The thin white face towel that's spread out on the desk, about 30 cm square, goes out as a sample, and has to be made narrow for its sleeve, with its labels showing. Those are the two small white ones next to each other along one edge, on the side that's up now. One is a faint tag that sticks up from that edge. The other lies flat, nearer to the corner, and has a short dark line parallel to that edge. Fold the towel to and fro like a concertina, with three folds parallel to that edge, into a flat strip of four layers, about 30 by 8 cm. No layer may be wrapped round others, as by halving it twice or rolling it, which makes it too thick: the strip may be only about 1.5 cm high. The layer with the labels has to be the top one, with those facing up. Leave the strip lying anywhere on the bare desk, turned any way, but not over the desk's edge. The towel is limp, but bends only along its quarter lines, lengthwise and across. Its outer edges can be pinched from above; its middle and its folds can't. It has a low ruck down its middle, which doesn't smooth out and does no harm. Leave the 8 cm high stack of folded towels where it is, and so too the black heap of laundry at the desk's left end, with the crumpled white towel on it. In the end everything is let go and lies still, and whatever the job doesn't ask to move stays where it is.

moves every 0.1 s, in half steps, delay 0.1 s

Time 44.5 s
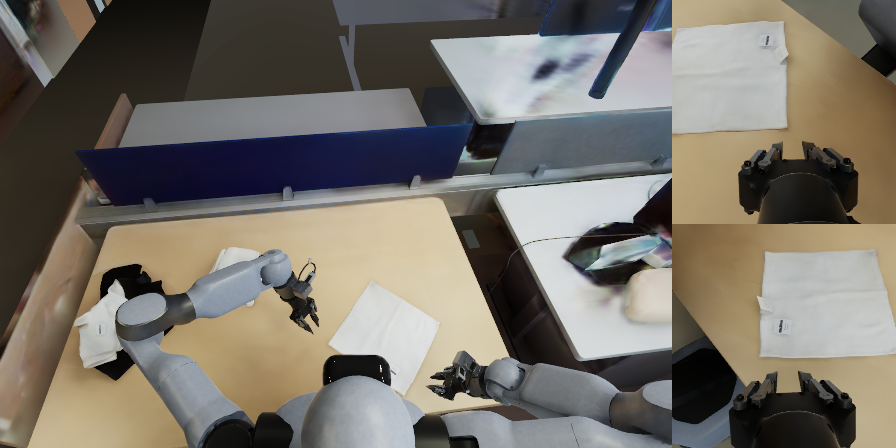C550 R569784329463589526557499582031e629643270 L482784371534591476442501419030e389690334

hold
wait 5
R476506502 L518506490
R452512503 L538514480
R424518501 L554524469
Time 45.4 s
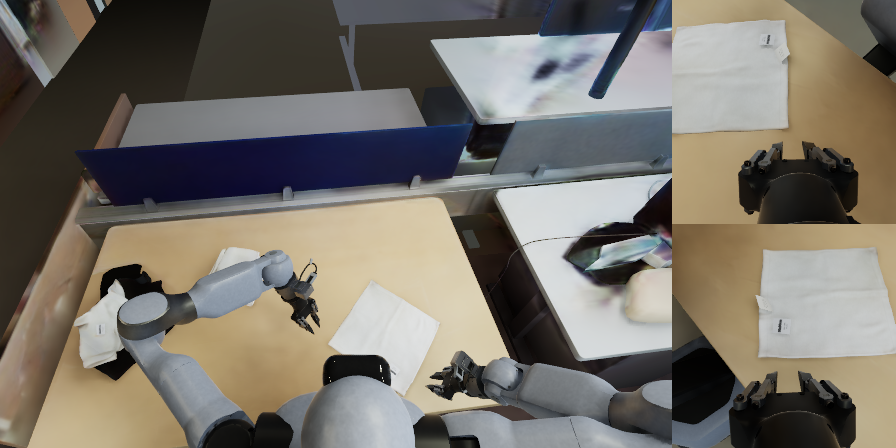C550 R565786330464589526557499582031e633650271 L485786370534591476442500418030e391692335

R416524501500500500500 L560532465
R416534501 L556544467
R420542501 L550552469e532508528
R444546503498498502500 L534554478e528504524
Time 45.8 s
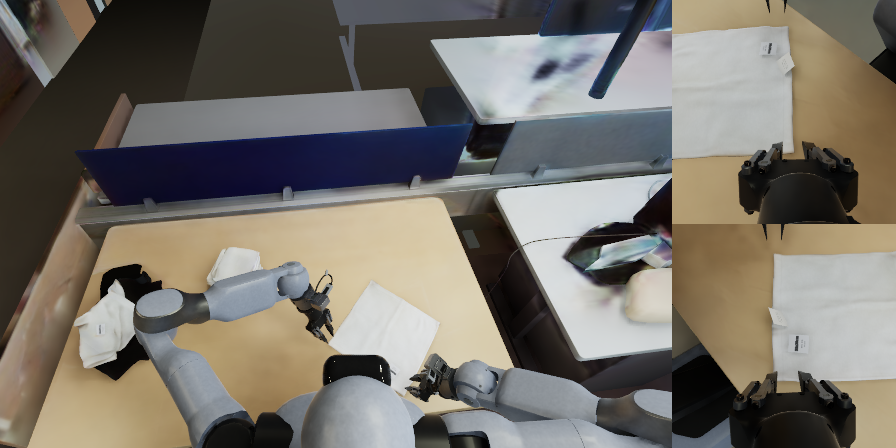C550 R552793330465590526557498582031e641671272 L495793365534591476442501419030e395694339

R464548502 L518552486
R486536504 L506536496
R494522498 L500522498
R500510500 L500508502e506488506
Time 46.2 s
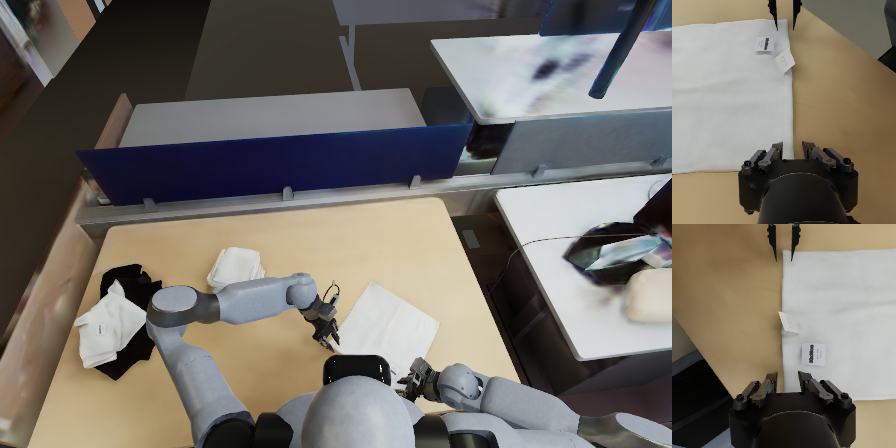C550 R545801331464590526556499583031e643696269 L499802362534591476442500419030e399696343

R500504498 Le504484504
hold
hold
hold
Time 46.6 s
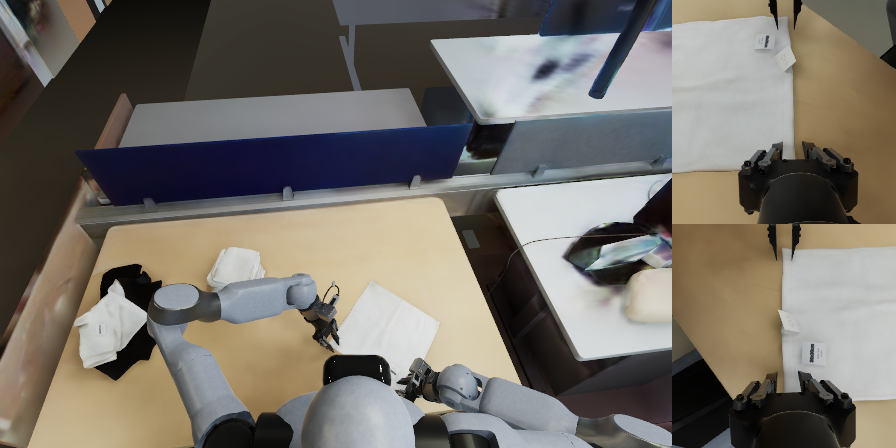C550 R545802330464590525557500582031e643698269 L499803362534591476442500419030e400695343

hold
R502500500500500500469 L500500502500498498470
R502500500500500500469 L500500502500498498470
R502500500500500500481 L500500500500500500482
R500500500500500500492 L502500500500500500492
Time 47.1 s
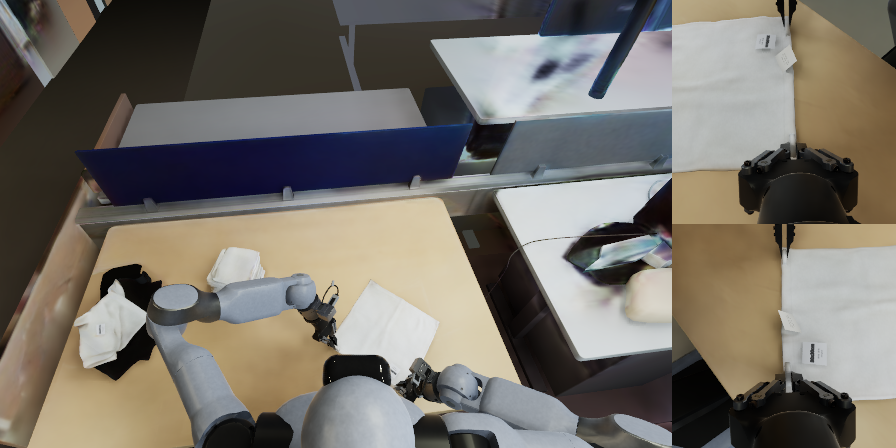C550 R545802331464590526556499583009e643697269 L499803363535591476442501418009e400695343

R500500500500500500492 L500500500500500500492
R500500500500500500492 L500500500500500500492
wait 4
R502486500498500500492 L500484502
R504470500496500502492 L498470504
R510440514494500504492 L506442516
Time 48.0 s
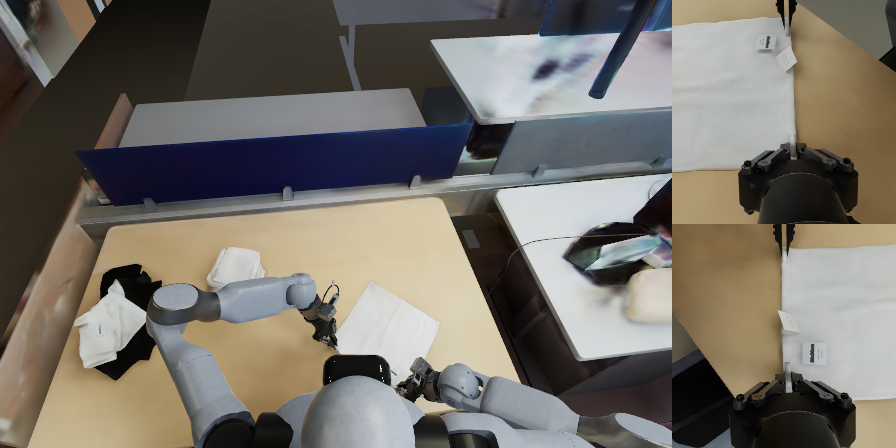C550 R546799330463590523557502582009e643692270 L499800362534591475442500419009e400693343

R516420526492500506492 L514420528
R529396548496500504492 L527394548
R539382558496500502492 L535378558
R547370569500500500492e452340495 L541368568
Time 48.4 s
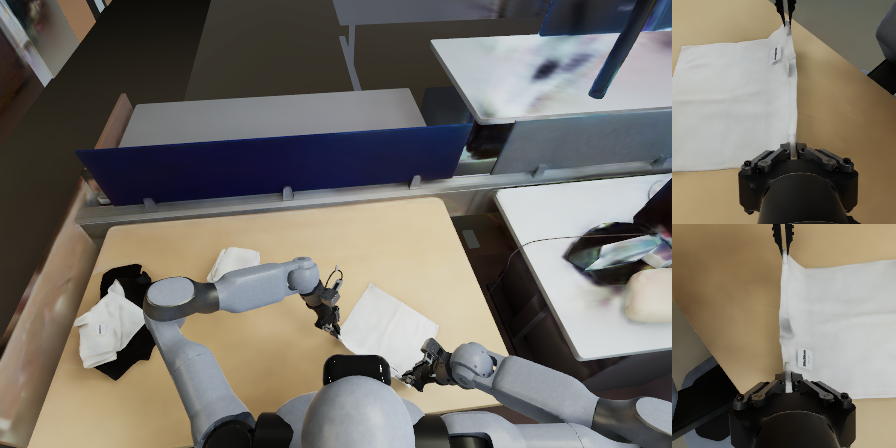C550 R548783334458589517557511582009e641673271 L502784367534590474442499419009e402687344

R549366573502500500492e440344491 L543364571
R551370571502498498492 L543366569
R545374567500500500492 L541368568e552428515
R539386560e440412487 L533386558e548430509
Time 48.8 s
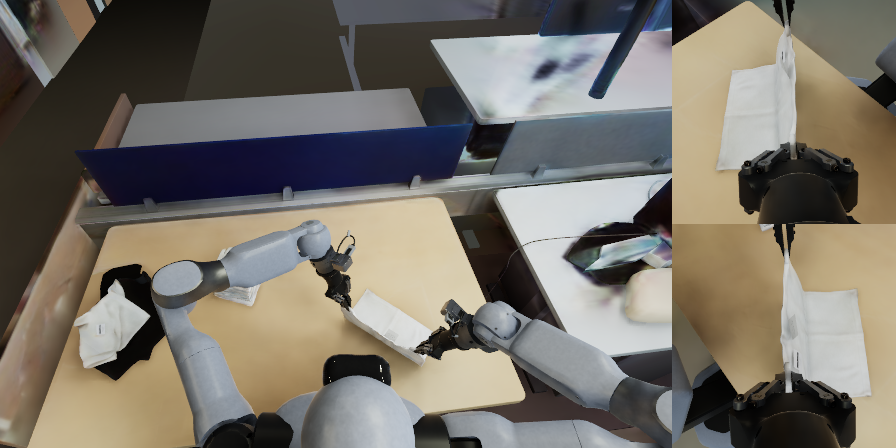C550 R557756346456589514555515582009e631647269 L511757379534590474441499419009e410675348

R533398552e432406491 L523400552
R528418536 L516418536
R518430528 L514426530
R512444520e446446493 L510442522e524452494
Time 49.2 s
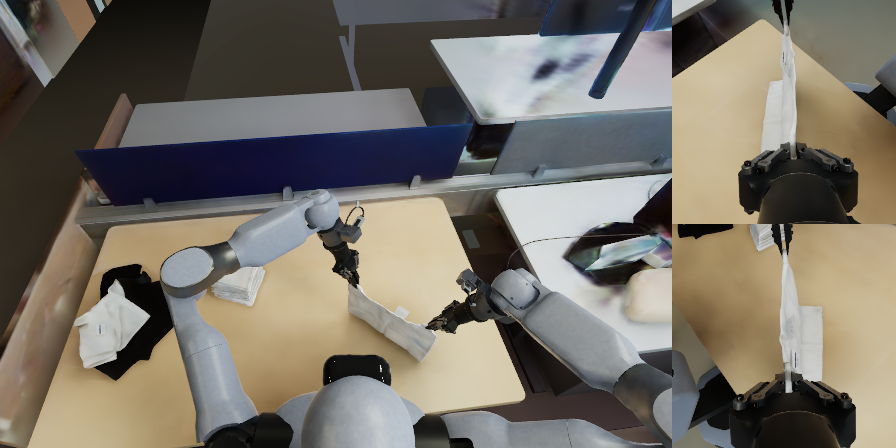C550 R562737354456589514556515582009e620633266 L516738386534591475442500419009e418664349

R510454514e436438497 L506454518e522450490
R510468506 L500468512
R506474504 L498474508
R502476502e462470494 L498478502
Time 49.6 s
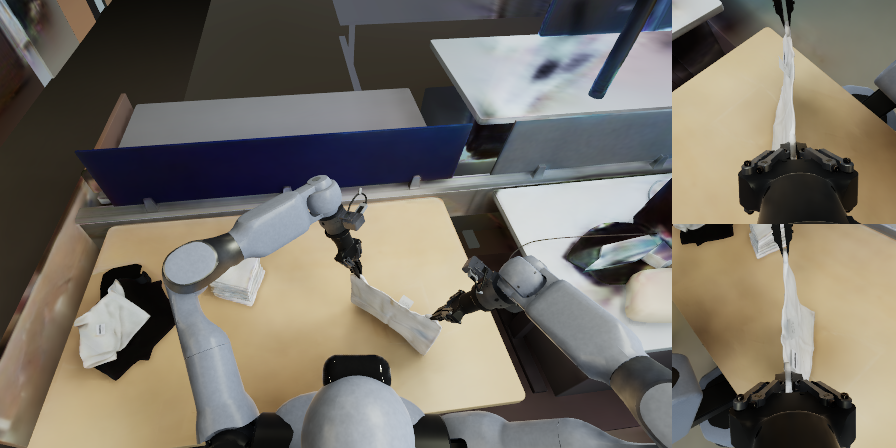C550 R563728356456589514556514582009e611624265 L517729388535591475442500419009e422656348

R500478500e454464495 L498478502e508466486
R502482496 L498478498e508460484
R498482494 L492482500
R500482498 L494486500
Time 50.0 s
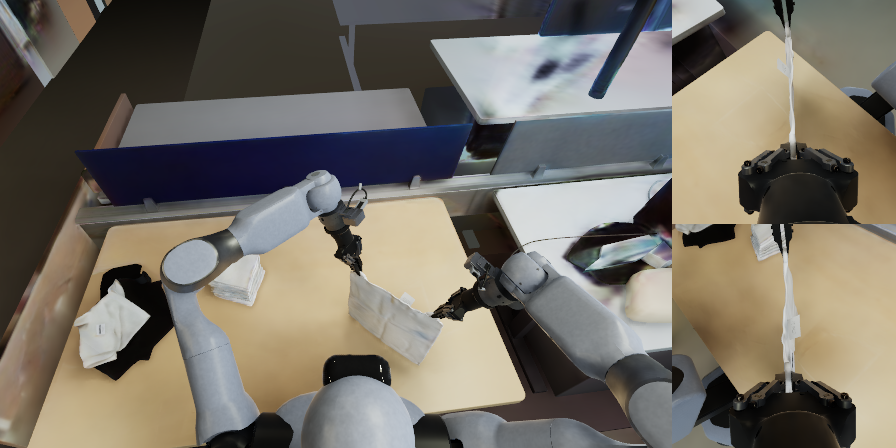C550 R563724355456589515556514582009e606620265 L517725388535591476442501419009e423652346

R502486502e470480498 L498488502
R512498516e474480518 L508500516e524482500
R524514528 L518510530e538486508
R530528540 L523526546
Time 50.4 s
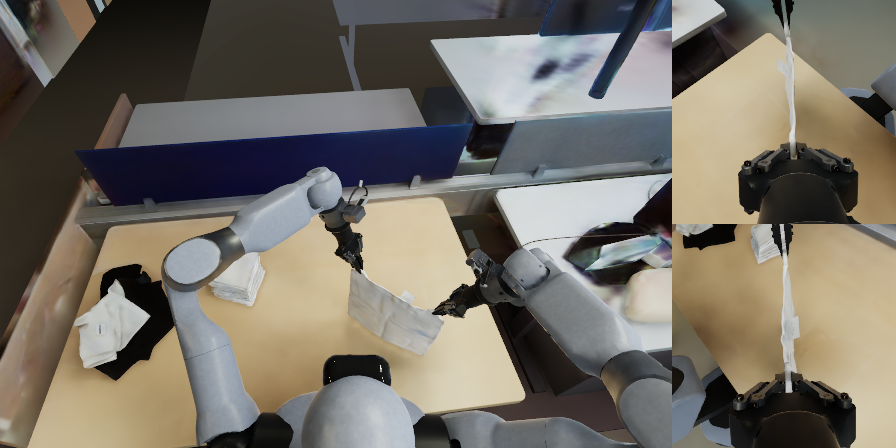C550 R565723358457589515556513582009e603618268 L518724390535591476442500419009e427651347

R535534550 L531534554
R537536554 L533540556
R537534554 L533538558
R533532548 L527534552
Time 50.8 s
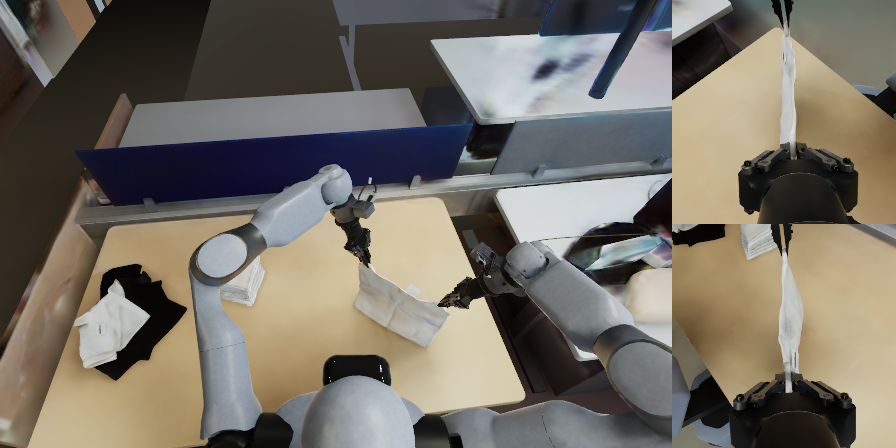C550 R572730368457589515556514582009e607620278 L526731400535591476441501419009e438655352

R528530540 L523532544
R514526522 L510528524
R504526506 L500526510
R488522484 L486522488
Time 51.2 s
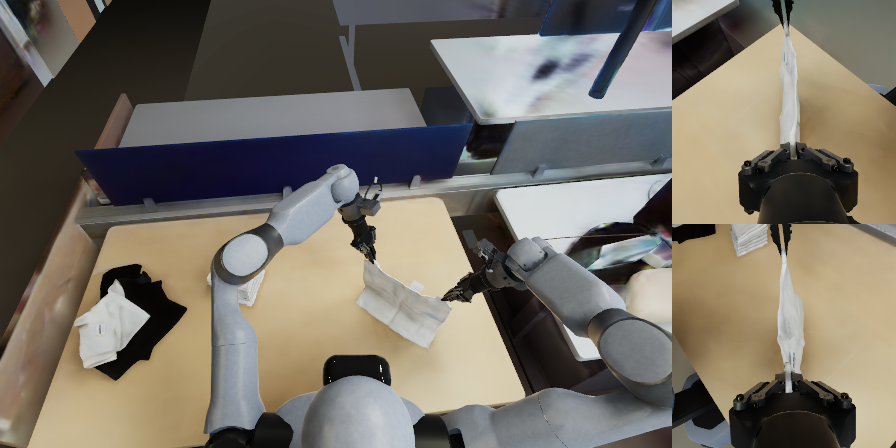C550 R576735373457589515556513582009e609623284 L529736405535591476442501419009e443659354

R478520468 L474522472e462482488
R467518454 L465520456e450476483
R463518446 L459518448
R459520438 L457522441
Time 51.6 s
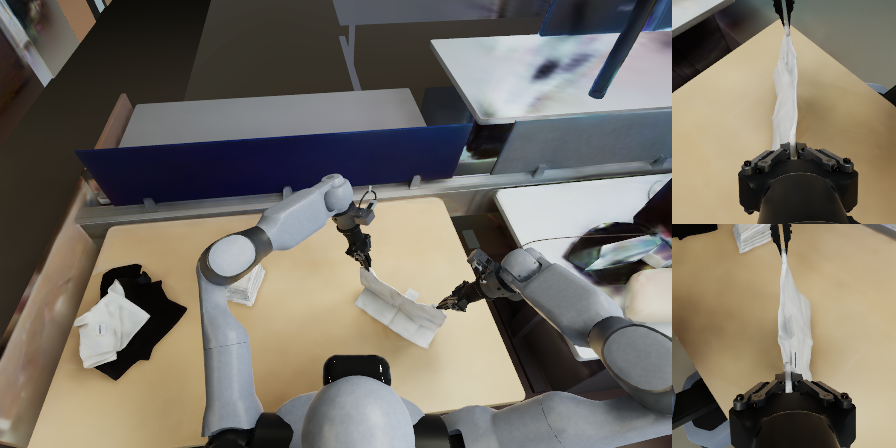C550 R571739367457589516556513582009e609623282 L524740399535590476442501418009e436657352

R457524437 L455526439
R457528435 L455528437
R459530434 L455530439
R463532444 L461534446
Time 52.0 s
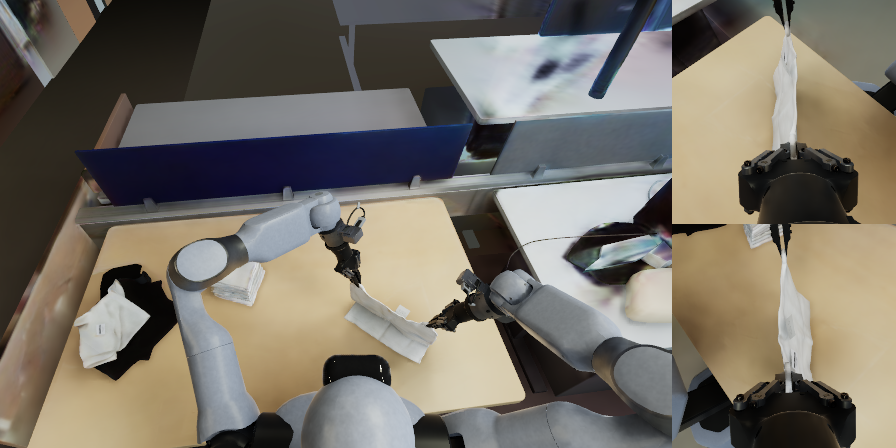C550 R563744355457589516556513582009e609622275 L516745388535590476442501418009e424655348

R467534452 L467536456
R482536470 L480538474
R490536484 L488538488
R508536508 L504536512
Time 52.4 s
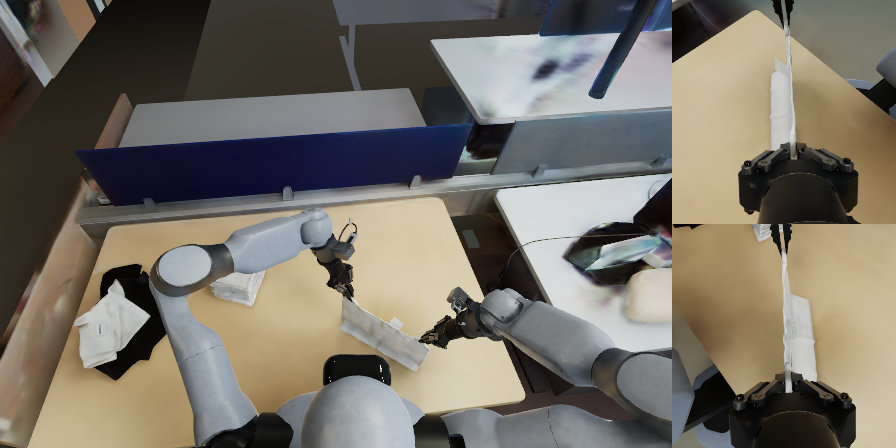C550 R558751348457589516556513582009e610623275 L511751381535591476442501419009e418656346

R518534524500500500492 L516534530
R533530544 L529532548
R537530552 L533532556
R541532560502500498492 L537532564
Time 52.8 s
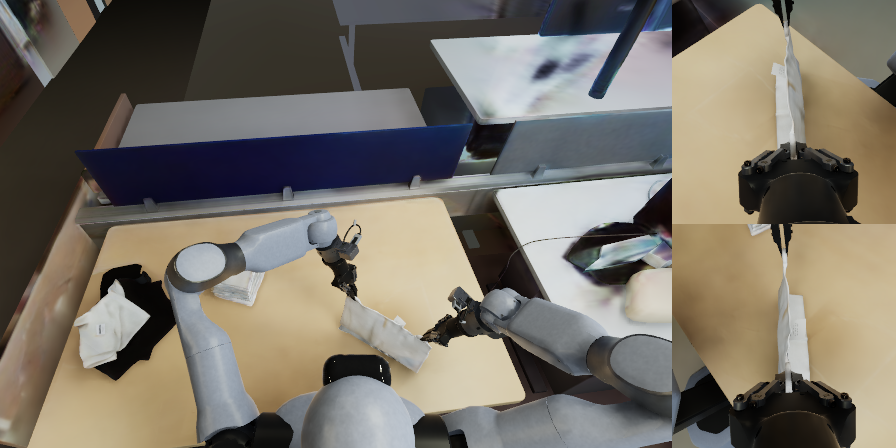C550 R562757354457589516556513582009e614627282 L515758386535591475442500419009e424660350

R543534561 L539534568
R543538559 L539538568
R541540560 L537540564
R537544554502502498492 L533544558
